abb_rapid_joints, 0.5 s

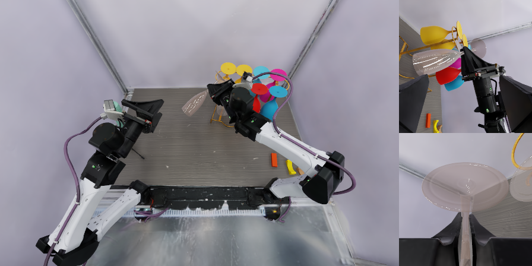R joints 41 80 71 8 25 55, 378 -26 380, 95 30 -2, 16 -56 -81, 9. L joints -27 37 56 -17 -7 -72, 236 169 418, 94 -35 2, -12 -28 95, 87. Camera -112 13 855, 49 2 -87, 0 -100 -3
T_ROB_R: MoveAbsJ [41.5,80.2,70.7,8.1,24.5,54.8], vmax, fine, tool0;
T_ROB_R: g_MoveTo 8.7;
T_ROB_L: MoveAbsJ [-27.4,37.4,56.2,-17.2,-7.4,-71.7], vmax, fine, tool0;
T_ROB_L: g_MoveTo 87.0;

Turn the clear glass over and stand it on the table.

T_ROB_R: MoveAbsJ [44.2,94.8,86.8,5.3,16.2,89.1], vmax, fine, tool0;
T_ROB_R: g_MoveTo 0.0;
T_ROB_L: MoveAbsJ [-37.0,37.1,54.4,-17.7,-26.5,-89.3], vmax, fine, tool0;
